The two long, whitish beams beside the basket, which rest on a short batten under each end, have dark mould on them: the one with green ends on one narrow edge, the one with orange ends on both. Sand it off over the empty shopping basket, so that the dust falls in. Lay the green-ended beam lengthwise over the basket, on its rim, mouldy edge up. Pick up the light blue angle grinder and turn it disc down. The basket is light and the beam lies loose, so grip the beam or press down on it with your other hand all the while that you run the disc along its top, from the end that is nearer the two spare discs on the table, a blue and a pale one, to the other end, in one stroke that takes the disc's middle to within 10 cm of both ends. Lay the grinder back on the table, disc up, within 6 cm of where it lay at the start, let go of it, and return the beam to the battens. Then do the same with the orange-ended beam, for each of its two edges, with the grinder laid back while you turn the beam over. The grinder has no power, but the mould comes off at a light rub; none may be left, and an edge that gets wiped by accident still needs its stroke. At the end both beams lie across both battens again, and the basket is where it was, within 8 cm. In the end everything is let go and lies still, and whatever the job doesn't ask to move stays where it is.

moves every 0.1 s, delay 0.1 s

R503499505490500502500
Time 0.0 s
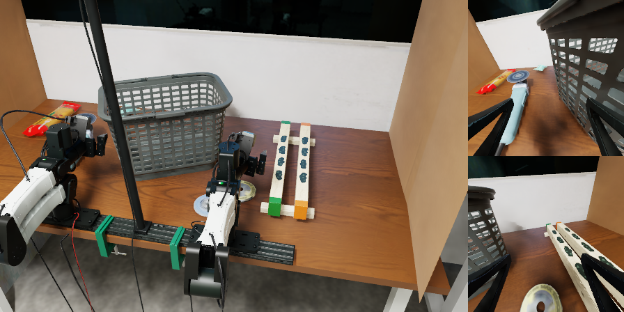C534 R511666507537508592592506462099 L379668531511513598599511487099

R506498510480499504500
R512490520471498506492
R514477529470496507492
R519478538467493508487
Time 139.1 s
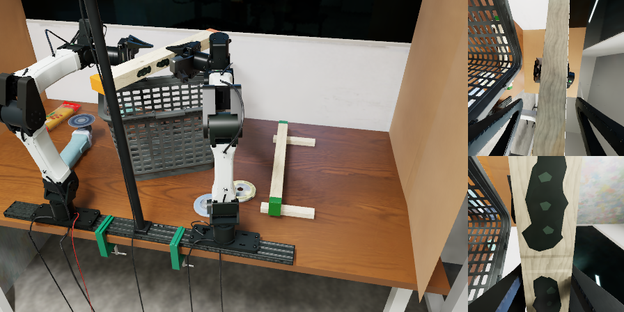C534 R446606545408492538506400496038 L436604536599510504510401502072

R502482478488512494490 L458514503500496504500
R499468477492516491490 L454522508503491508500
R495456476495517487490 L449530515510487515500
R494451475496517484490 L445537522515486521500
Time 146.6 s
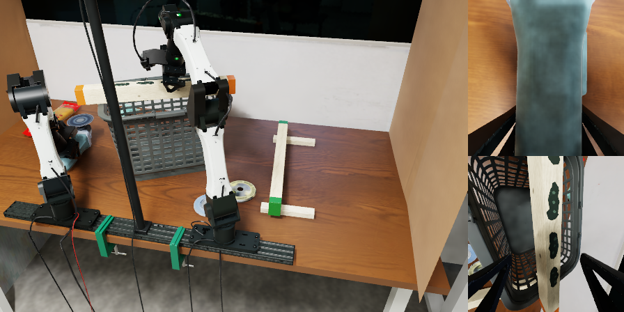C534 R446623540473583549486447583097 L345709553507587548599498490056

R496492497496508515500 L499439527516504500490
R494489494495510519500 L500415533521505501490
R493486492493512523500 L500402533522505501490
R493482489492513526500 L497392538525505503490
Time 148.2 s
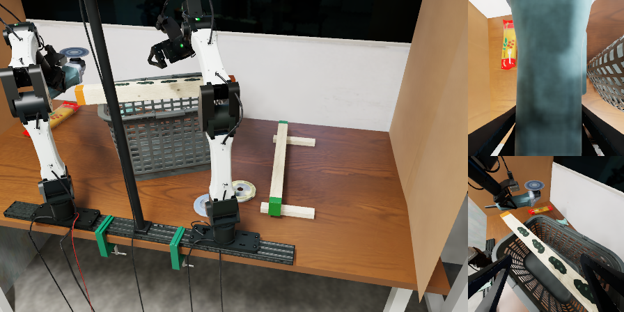C534 R441604540430549551559500581097 L349636554503587549596511475056

R499478488482509530500 L569376490538514496490
R500478488481509530500 L574386486537513492490
R501479488481508529500 L578396482535511487490
R502479489480508529500 L580403478534510483490
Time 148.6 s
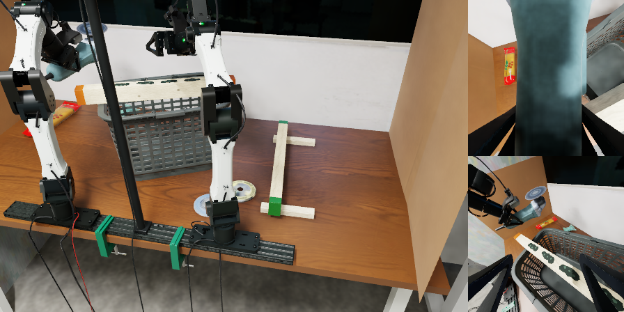C534 R440596540423534553563527573094 L367618553510582556592514463056

R503480490481507529500 L580411475532509479490
R504481491481507528500 L578413471531507477490
R505483491480506527500 L573413469531505475490
R505484492480506527500 L568415466530504472490
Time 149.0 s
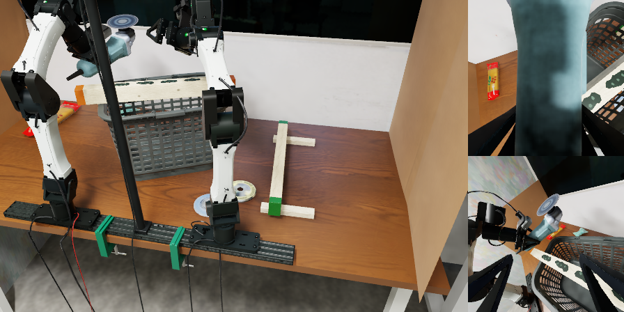C534 R441589540419519556556553563094 L395614552523579557588508453056

R506485492482505526500 L559420465527502471490
R506487492483505524500 L549420465526500471490
R506489493484504521500 L536417468526497472490
R506490494486503519500 L525413472527495472490
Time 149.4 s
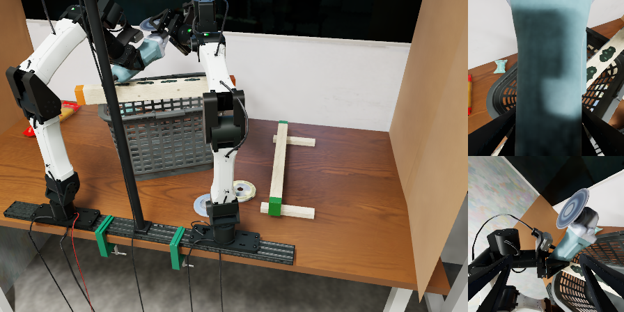C534 R443583540419507558544573552094 L423618548537575555583499445056

R506495495490503513500 L504408477528494474490
R504499494493502508500 L485405483527492476490
R503499494496502504500 L472402486527491478490
R503498494498502503500 L470398488529491478490
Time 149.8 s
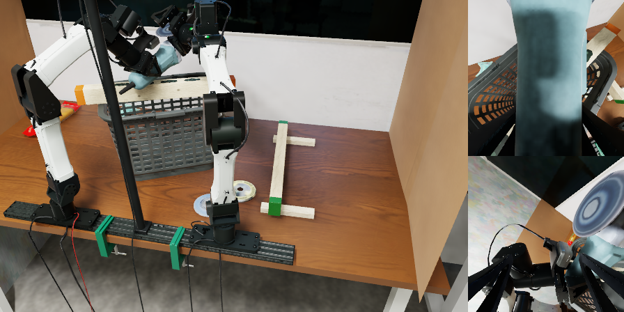C534 R443582540419503559535583544094 L434621545541574553583494444056

R503498494 L472398487529494479490
R502498494 L474398485529495479490
R502498495 L475401484528496480490
R501499498 L477406482526497481490
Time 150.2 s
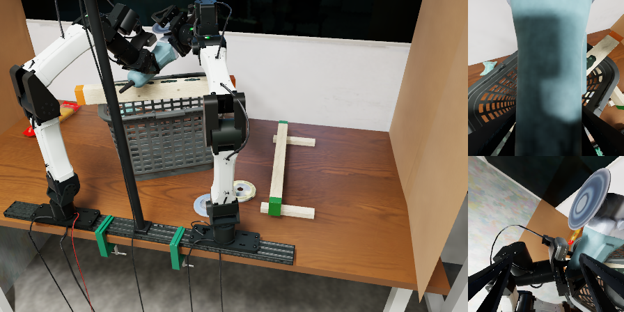C534 R444581538419502559534584543094 L432618547540571558585494448056

L480417481523499483490
R500502502 L484433482518500486490
R500501502 L488453484512500491490
L494474490506501495490
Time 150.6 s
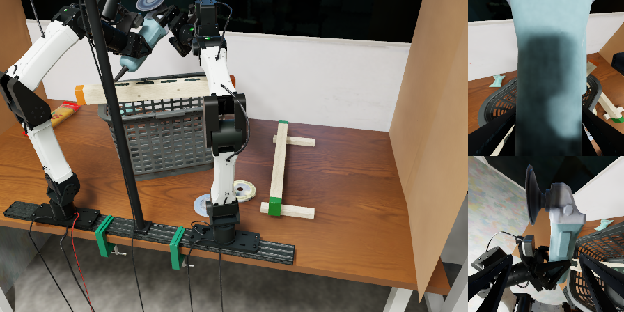C534 R444581538420502560534584542094 L428599544547554570585493448056

L501495499
L506511505498501502490
L509517508496501504490
L509517508496501504490
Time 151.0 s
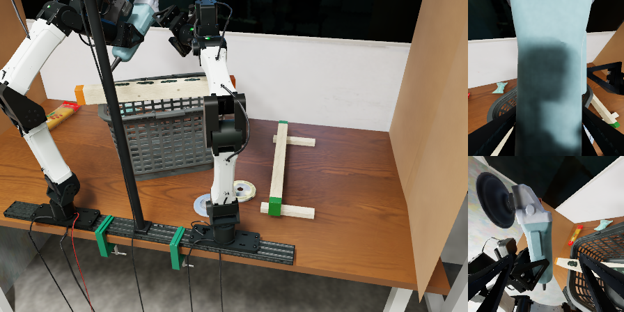C534 R444581538420502560534584542094 L425591541549545574585492448056

L508517508496501503490
L507515507496501503490
L505512504497501502490
L503507501
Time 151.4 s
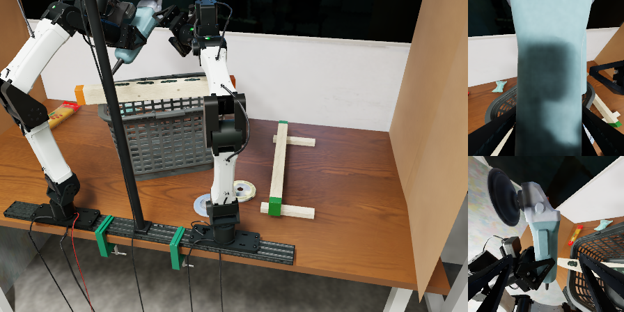C534 R444581538420502560534584542094 L426594542548548573585492448056

L501503498
L500499498
L500498498
L500498498
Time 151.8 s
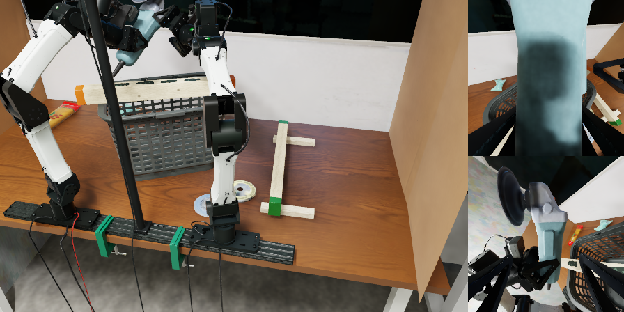C534 R444581538420502560534584542094 L427596543548550572585492448056

L499498498
L499498498
L499498499
L499498499
L499498499
L499498499
R495501504 L499498499
R490503507 L499498499
R478506516500501501500 L499498499
R466507522499502501500 L499498499
R461507527498503501500 L499498499
R463505530498504501500 L499498499
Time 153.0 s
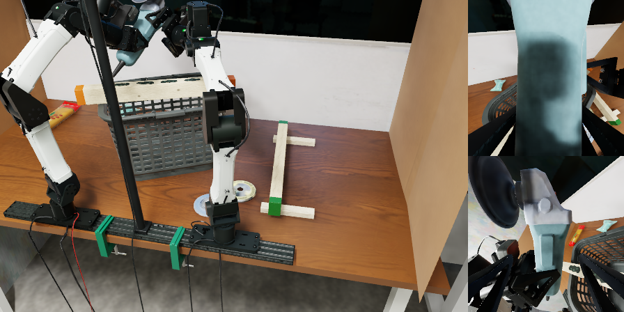C534 R436584543419502559534584543094 L427596543549550572585492448056

R472500526499504501500
R479496520500504501500 L499498499
R488494510501503502500
R494494503
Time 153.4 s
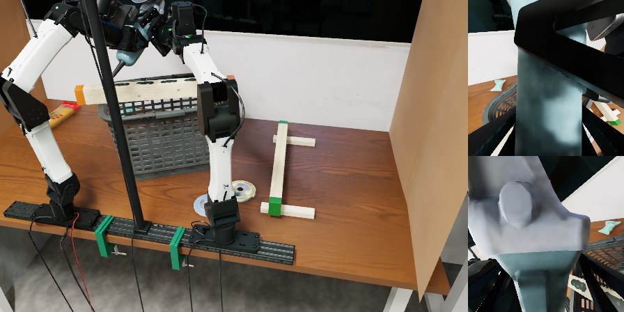C534 R427586552421503561535584541094 L427596543549550572585492448056

R497495500
R497496499 L499498499
R497496499
R497496499
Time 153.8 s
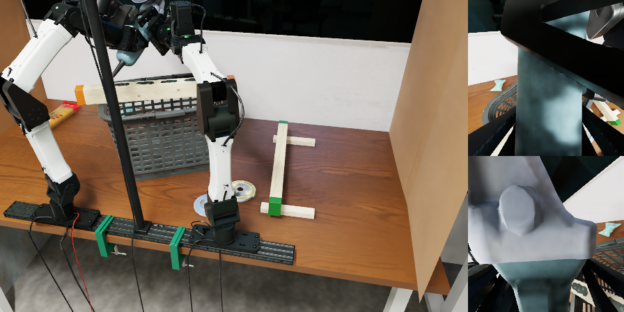C534 R427585553422503562535584541094 L427596543549550572585492448056

R497497499
R498498500
R498500500499500500460
R499500500499500500460
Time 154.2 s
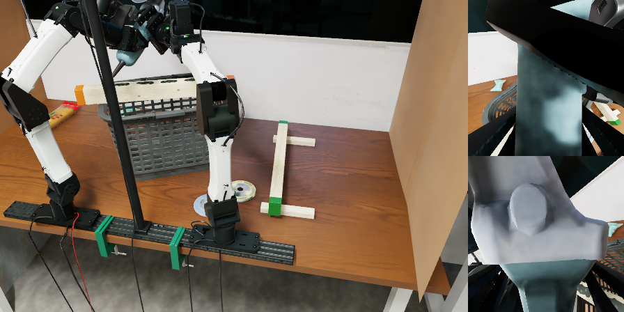C534 R426584552422502562534585541084 L427596543549550572585492448056

R500501500499500500460
R499500498500499500460
R499500498500499500460
R499500499500499500460
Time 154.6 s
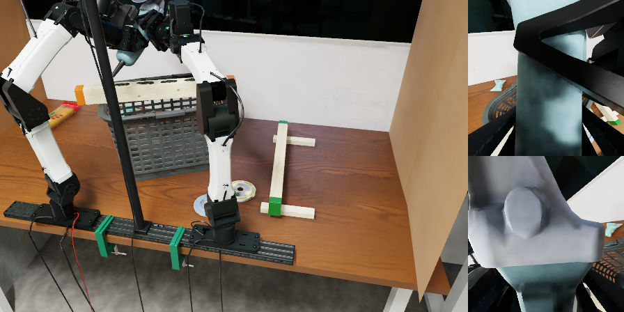C534 R426584553422502563535585540061 L427596543549550572585492448056

R503486497503499501490 L499511497498500502490
R507471496506499502490 L499523495495500504490
R510460491510500504490 L500533497492500506490
R513450484512500506490 L502543498489501509490
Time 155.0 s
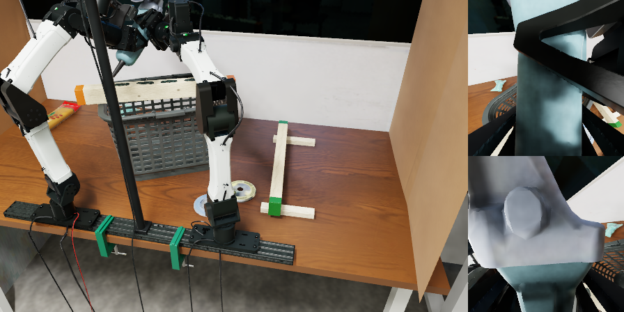C534 R425584552421503561535584542061 L426595543548548573586492449056

R518442479514502508490 L506550500486503512504
R521432475517503509490 L508556502484503513500
R522430472518503510490 L509557503483503513514
R522427468519503510490 L510558504482503514514
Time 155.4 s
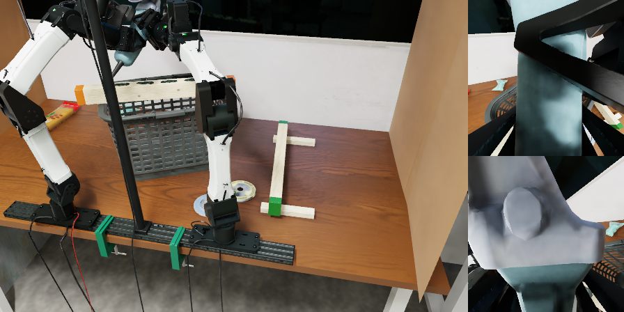C534 R424584552420503559534584542061 L425594542548547574586492450058

R521427467519503510490 L509555502482503514525
R522423463522503509490 L513560507480503515516
R521421459524502509490 L513556508481502514512
R520422458525502508490 L512551506482502513505
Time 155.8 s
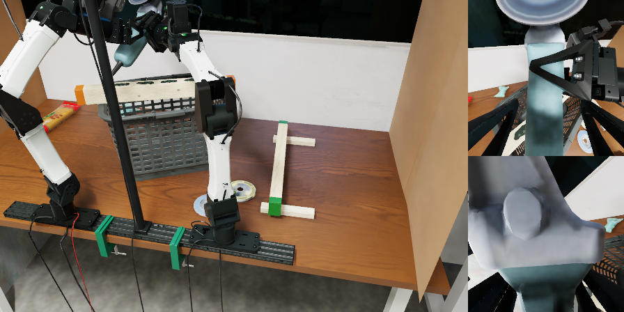C534 R424586554421505561534586537061 L423585539550538578585492449086

R521421458525502508490 L510550503482502514500
R522417457526502509490 L508548502482502513500
R522412456527501509490 L497549502481498505500
R522411455527501509490 L486551503480494497500
